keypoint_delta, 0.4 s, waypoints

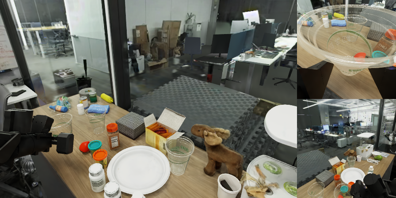R -318 412 521, 24 49 84, 97 -6 -24, 62. Camera 510, 0 44 90, 100 1 0

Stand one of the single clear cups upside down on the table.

R474502540512518489474432541
